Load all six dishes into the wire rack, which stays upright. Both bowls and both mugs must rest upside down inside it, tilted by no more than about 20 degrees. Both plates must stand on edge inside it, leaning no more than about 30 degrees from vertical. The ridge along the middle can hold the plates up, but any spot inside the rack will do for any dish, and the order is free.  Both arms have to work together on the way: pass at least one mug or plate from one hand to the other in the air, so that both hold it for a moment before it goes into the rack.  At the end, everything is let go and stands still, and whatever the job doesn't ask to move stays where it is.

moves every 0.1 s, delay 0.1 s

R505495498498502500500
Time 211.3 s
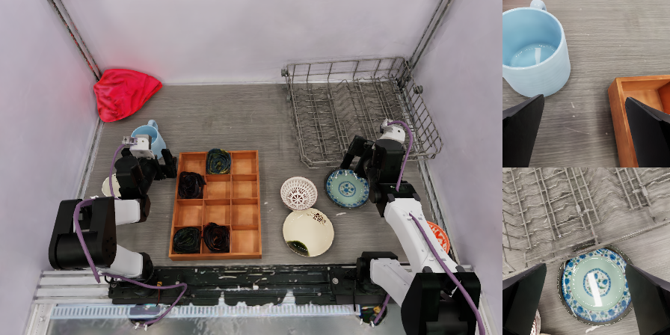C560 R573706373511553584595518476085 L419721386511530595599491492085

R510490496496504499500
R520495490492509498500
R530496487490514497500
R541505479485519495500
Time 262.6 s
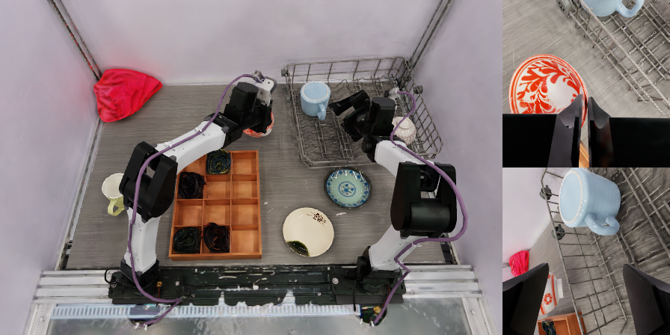C560 R560705414482542589557579475079 L506705410557549566580484443002

R438463477518481527500 L494411481506496449499
R439461474517481527500 L492418475504498448499
R441460471516480527500 L490423471502499448499
R443459467514480526500 L489430467500501450499
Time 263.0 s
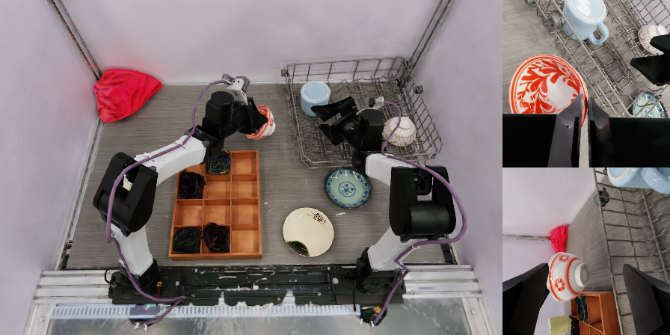C560 R542700408460525588539592492079 L501695403566527570572451451002

R446459464513479525500 L488435465499502452499
R453464465511481522500 L489437466501503457499
R458469467509483520500 L490439468502504462499
R466476473507486515500 L491440473505504468499
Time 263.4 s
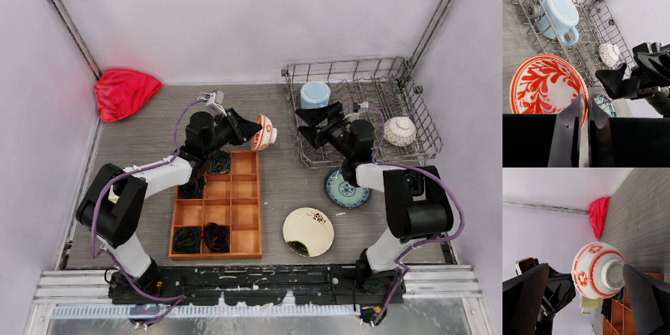C560 R527692400442506581518598506079 L497691393570511570552425460002

R471484477505489512500 L491443476506505473499
R476492484502492508500 L494448483508504479499
R480498488500494506500 L496454489508503485499
R486501492499496504500 L498459493509502488499
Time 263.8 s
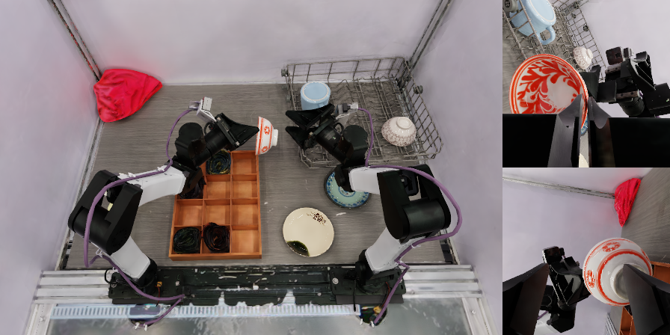C560 R518686394434495575507599513079 L495686388572500569537416461002

R493503494499498503500 L498464494508501491499
R497504496 L498465494508501492499
R498504497 L497467495508501492499
R498505497 L498470495507501493499
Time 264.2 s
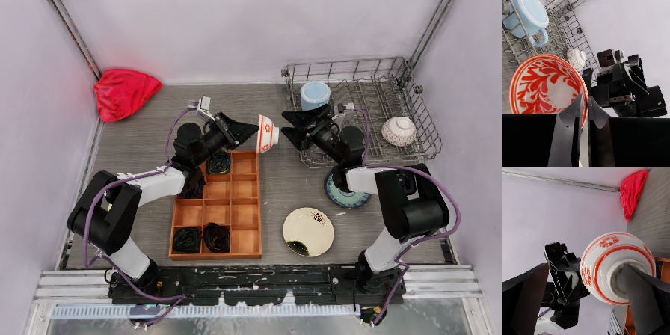C560 R516685393433493574504599513079 L495683387573496568534415460002

R498506497 L498478497506501495499
R499506498 L499489499503500497499
R500504499
L500504502
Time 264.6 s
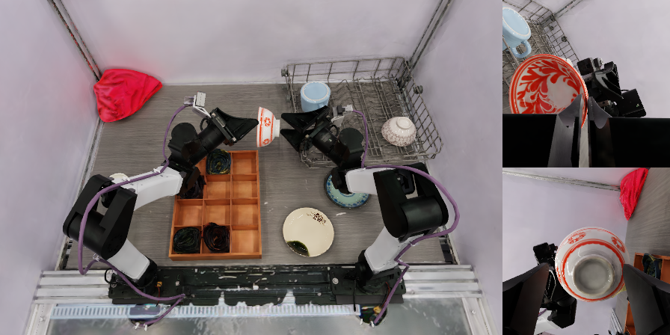C560 R516687392432494573503599512079 L495675386573487567528416453002

L500505502
L500505502
L500505502
L500505502
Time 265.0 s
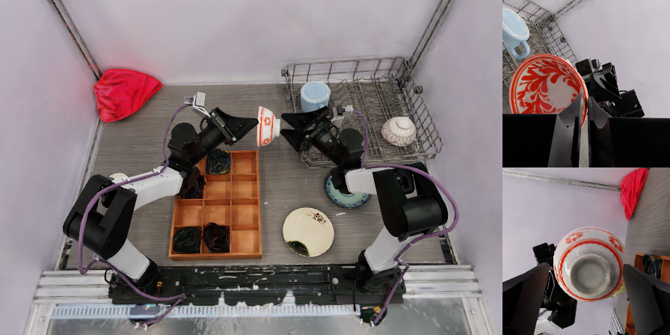C560 R516687392433493573503599512079 L495674386573487567527416453002

L500505502
L500505502
L500505501
L500505501
L500505501
L501505501
L501505501
L500505501
L500503500
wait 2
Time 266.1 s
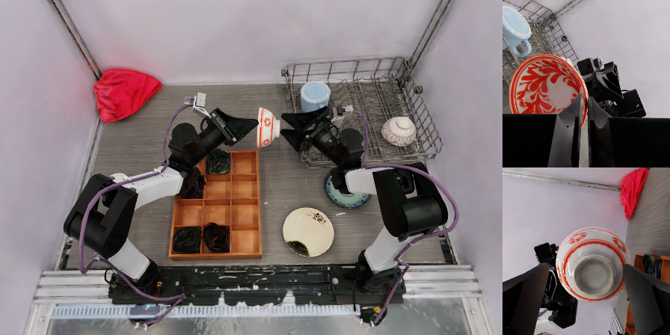C560 R516687392433493574503599512079 L495675386573488567528416454002

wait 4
R499504499502501500500
R498507498504503501500
R497509498505504501500
R496508498506504501500
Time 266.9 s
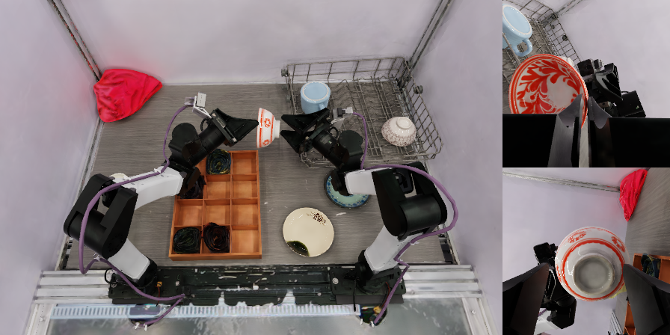C560 R515689392433493574503599512080 L495676386573488567528416455002

R496501500506503501500
R496495501506502501500
R495493502505502501500
R494495502504501500500
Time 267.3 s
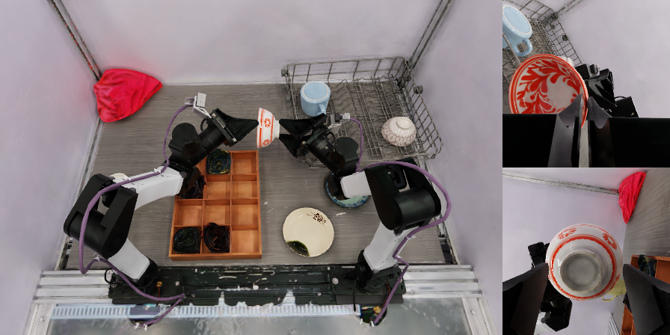C560 R514691391435491576502599514080 L495676386573488567528416455002

R495497502503501500500
R496498503503501500500
R497497503503501500500
R498497503503500500500
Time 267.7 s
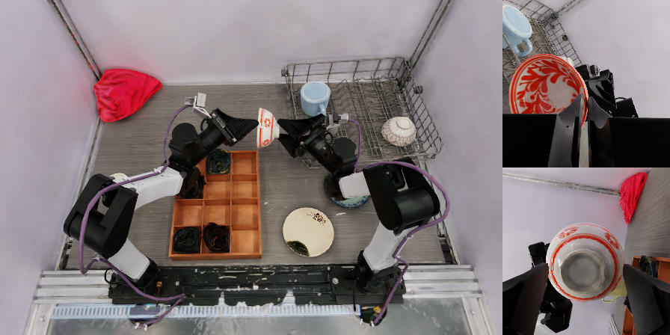C560 R513691391436491576502599514080 L495676386573488567528416455002

R498496502503500499500
R498496503503500499500
R498495503504500499500
R498495503503500500500
R498495502503500500500
R499494502503500500500
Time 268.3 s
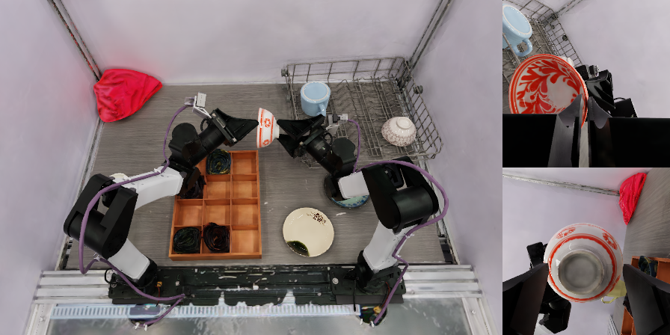C560 R513691391436491576502599514080 L495676386573488567528416455002

R499494502503500500500
R500495502
R500498501
hold
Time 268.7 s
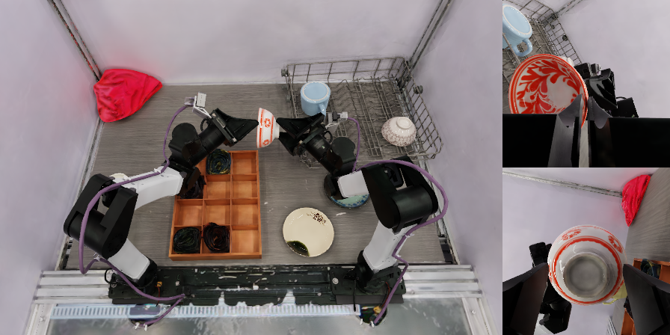C560 R512690392436488576502599517080 L495676386573488567528416455002

hold
hold
R500502500499500500460
R500501500499500500460
R500501500500500500460
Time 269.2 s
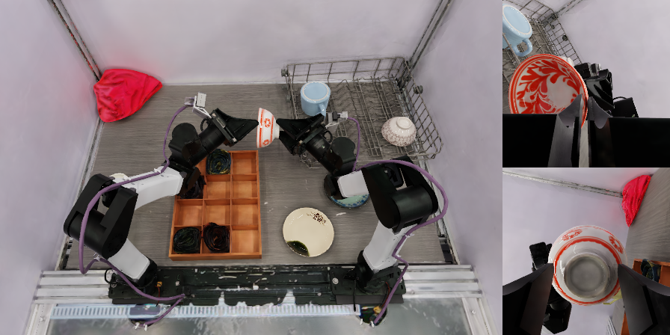C560 R512690392436488576502598517057 L495676386573488567528416454002

R500501500499500500460
R500501500500500500460
R500501500499500500460
R500499500500500500490 L500502500499500501529
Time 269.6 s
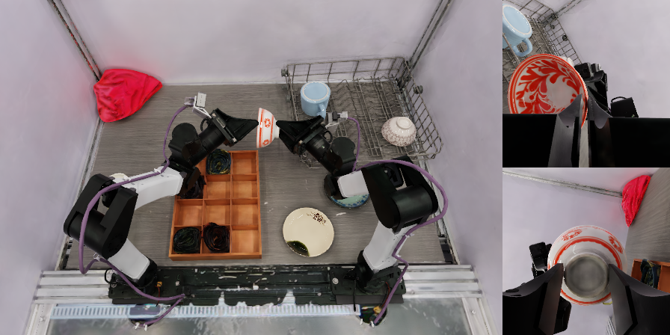C560 R512690392436488576502598517047 L495676386573488567528416454002

R500496500501500501490 L500505500499500501529
R501494500 L501509501498500502524
R501488499504500502490 L502517502495500503500
R508483503507500499490 L493518502494500504500
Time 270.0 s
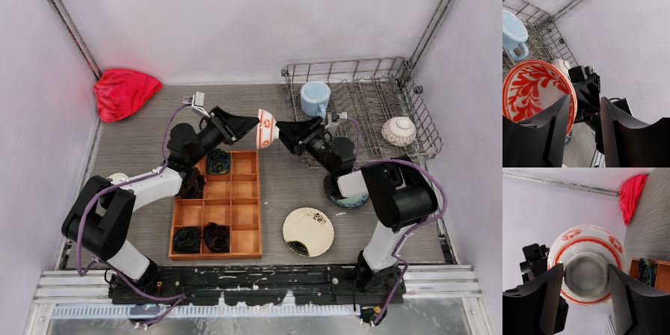C560 R512691392436490576503599516047 L495673385573486567527416453030

R515479507510501497490 L483515501494500504500
R512467512514502491490 L471513501494500504500
R507454516518502487490 L465512500494500505500
R502442516521503480490 L463522506492498511500
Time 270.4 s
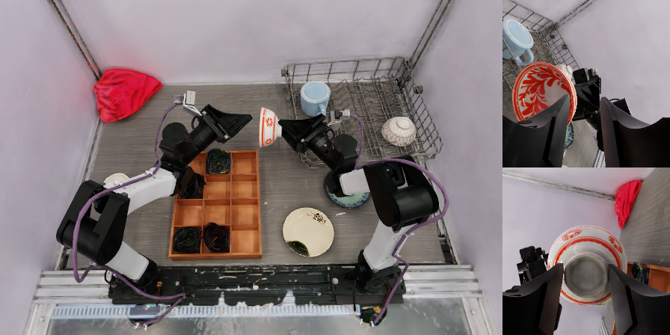C560 R515691395437491577509598519047 L488671387570484570529417452030

R503435515523505476490 L462535511489495516500
R514448514519508471490 L460547517487491523500
R523465515514511467490 L459554520486489526500
R537491517507514464490 L457555518485489529500
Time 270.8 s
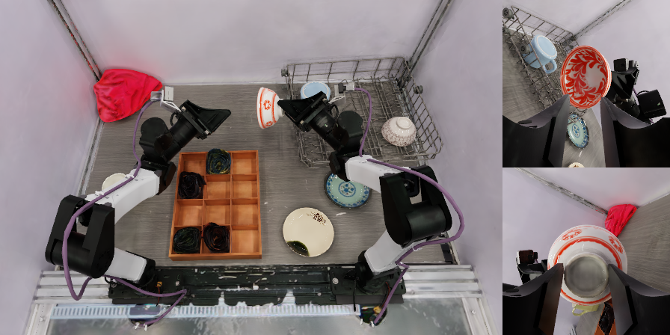C560 R515674401437489577531588537047 L474672390564492577542420457030

R548507519502516463490 L453552516485488530500
R557520517497516463490 L449546511486489531514
R559526513495515463490 L446543506486489531514
R559529508493512463490 L444544499484490532510
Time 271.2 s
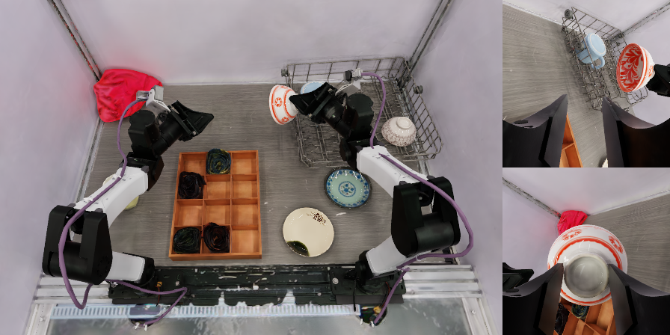C560 R528679407448510585564571530047 L459682395552513584565430471038

R558529503492509463490 L443545493482491532500
R555530501490505463490 L442546484479493532500
R551533499488502463490 L442545477478495531500
R540537500486497464490 L443544468475497530500
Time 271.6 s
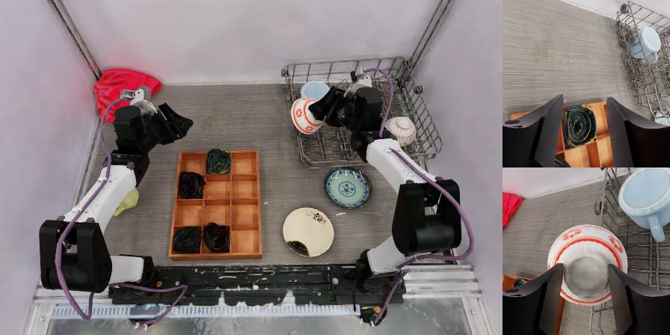C560 R544691409465536587587546517047 L441689394535534587585449486043

R532544501484494465490 L444542462474499529500
R518546502484489468490 L447539454472501528500
R508544503485487470490 L449536448471502526500
R501537504490487477490 L454532441470504524500
